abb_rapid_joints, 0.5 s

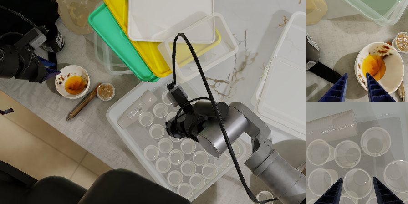R joints -63 -43 65 -102 -70 59 -82, 348 11 45, 8 49 -87, 87 -45 -17, 50. L joints 13 58 19 -103 88 67 119, 324 391 75, 44 -41 -80, -41 -88 22, 33. Camera 147 -19 1065, 21 10 -97, 44 -90 0
T_ROB_R: MoveAbsJ [-62.5,-43.3,65.1,-102.3,-70.4,58.9,-81.5], vmax, fine, tool0;
T_ROB_R: g_MoveTo 50.0;
T_ROB_L: MoveAbsJ [13.3,57.8,19.4,-102.8,87.7,67.5,119.4], vmax, fine, tool0;
T_ROB_L: g_MoveTo 32.8;

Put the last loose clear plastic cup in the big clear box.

T_ROB_R: MoveAbsJ [-62.8,-45.0,64.2,-108.2,-65.6,61.4,-68.8], vmax, fine, tool0;
T_ROB_R: g_MoveTo 47.5;
T_ROB_L: g_MoveTo 32.3;
